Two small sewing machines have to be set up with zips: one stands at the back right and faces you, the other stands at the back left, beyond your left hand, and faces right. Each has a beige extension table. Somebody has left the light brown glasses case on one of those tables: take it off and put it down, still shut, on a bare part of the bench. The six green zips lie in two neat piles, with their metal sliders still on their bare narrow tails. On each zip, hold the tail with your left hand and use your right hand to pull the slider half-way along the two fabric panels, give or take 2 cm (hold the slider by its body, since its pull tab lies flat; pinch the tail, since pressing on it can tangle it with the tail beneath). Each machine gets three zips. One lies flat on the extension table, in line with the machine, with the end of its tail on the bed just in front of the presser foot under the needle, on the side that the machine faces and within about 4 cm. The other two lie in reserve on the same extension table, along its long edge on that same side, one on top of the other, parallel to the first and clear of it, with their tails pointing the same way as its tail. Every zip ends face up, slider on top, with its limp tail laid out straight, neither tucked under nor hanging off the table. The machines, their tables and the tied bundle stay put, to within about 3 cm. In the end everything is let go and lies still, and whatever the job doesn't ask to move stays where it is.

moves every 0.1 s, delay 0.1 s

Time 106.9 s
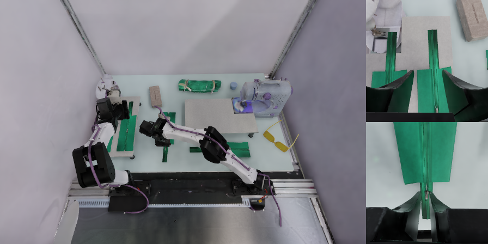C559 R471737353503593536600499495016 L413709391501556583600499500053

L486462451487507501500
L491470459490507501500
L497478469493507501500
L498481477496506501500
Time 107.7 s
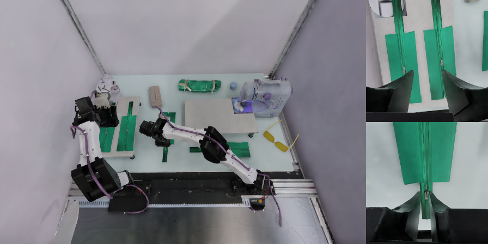C559 R471737353503593536600499495016 L408699370508575566600496493054

L494474499506502503500
L493473501507502504500
L493474501507502504500
L494476503507501504500
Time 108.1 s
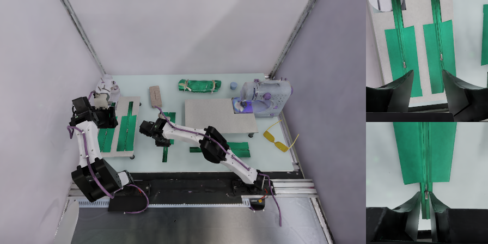C559 R471737353503593536600499495016 L407698367509577564600495492054

L495477505508501504500
L495478507509501503500
L495479508509501503500
L494478509510500504500
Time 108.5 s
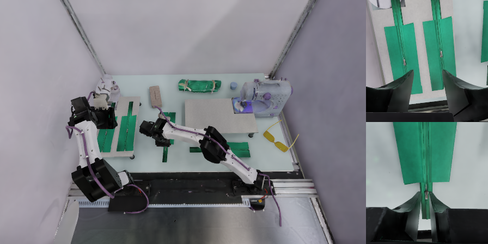C559 R471737353503593536600499495016 L407698366509578562599495491054

L494478510510500504500
L495479509509500504500
L495483509508500503500
L496491507505500502500
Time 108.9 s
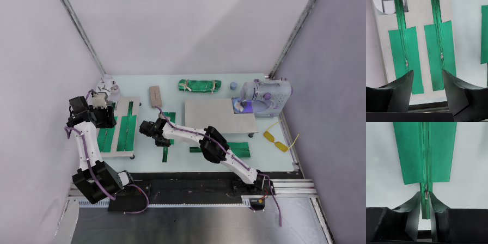C559 R471737353503593536600499495016 L406694367508574566600497491054

L498498505
L499502502
L500503501
L500503500
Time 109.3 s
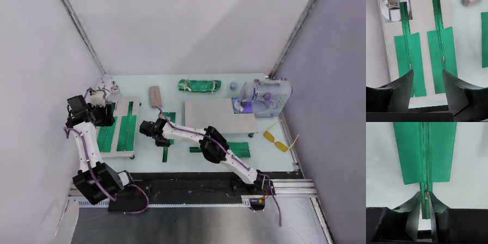C559 R471737353503593536600499495016 L405691368507572569600500491054

L501504499
L501504499
L501504499
L501504499
L501504499
L501504499
L501503499
L501503499
L501503499
L501502499
R500502499 L501502498
R500505498501498500500 L500502498
R500506499 L500502498
R499505500 L500502498
